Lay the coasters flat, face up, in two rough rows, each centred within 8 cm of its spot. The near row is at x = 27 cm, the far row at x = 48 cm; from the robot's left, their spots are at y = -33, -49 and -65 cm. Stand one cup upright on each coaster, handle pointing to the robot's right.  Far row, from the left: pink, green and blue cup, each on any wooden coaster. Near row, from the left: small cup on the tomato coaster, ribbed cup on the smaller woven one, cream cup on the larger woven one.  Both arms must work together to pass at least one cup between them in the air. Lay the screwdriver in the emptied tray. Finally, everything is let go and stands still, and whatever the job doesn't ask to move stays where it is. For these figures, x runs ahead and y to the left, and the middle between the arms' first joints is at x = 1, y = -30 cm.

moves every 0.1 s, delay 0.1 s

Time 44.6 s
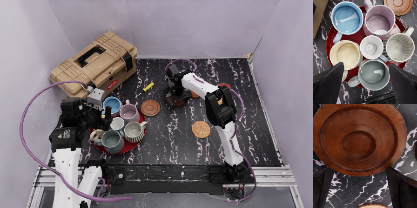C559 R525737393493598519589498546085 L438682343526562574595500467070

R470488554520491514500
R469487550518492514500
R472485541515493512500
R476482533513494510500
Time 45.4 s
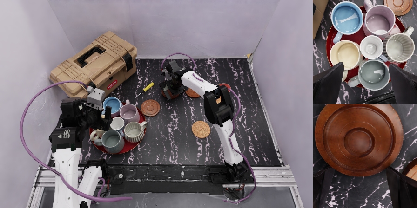C559 R520736405484594530586498551085 L438682343526562574595500467070

R495438497507497506500
R490440503510498508500
R488452507510498508500
R487465507508498507500
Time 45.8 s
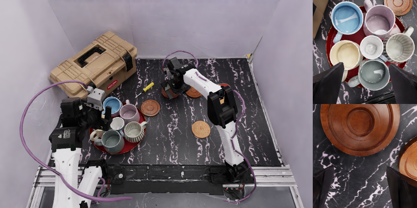C559 R522728401484594529586498552085 L438682343526562574595500467070

R488473507507498506500
R488474508507498506500
R488473509508498506500
R489473509508498506500
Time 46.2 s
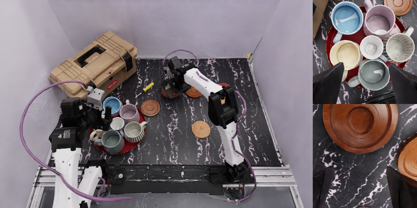C559 R522727401484594529586498552085 L438682343526562574595500467070

R489474509507498506500
R489476509507498506500
R491483508506499505500
R495494504503499503500
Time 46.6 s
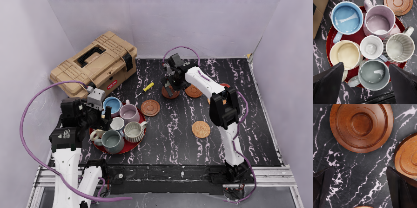C559 R520721403481592534586499552085 L438682343526562574595500467070

R497503501
R499508499
R500509498
R501509498
